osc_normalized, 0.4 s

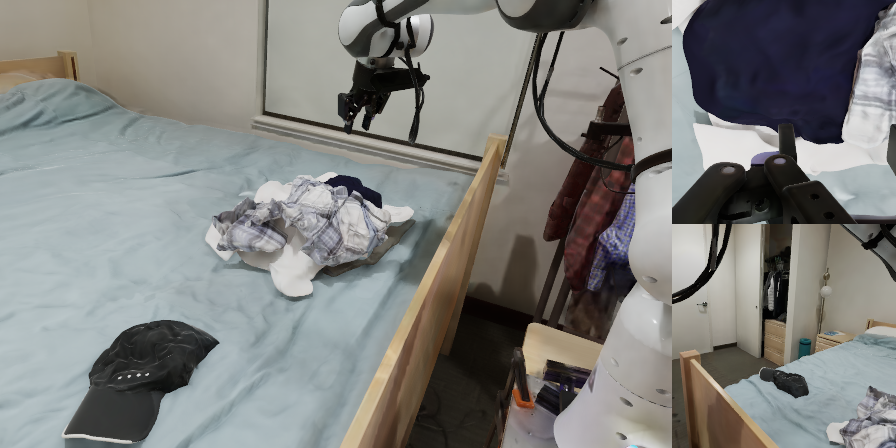R 579 -508 300, 19 -19 -96, 51 86 -7, 51. Camera 222 560 601, 30 -84 -45, -92 -38 9

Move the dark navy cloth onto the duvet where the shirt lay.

[-0.014, -0.039, 0.005, 0.000, -0.006, -0.060, -0.15]
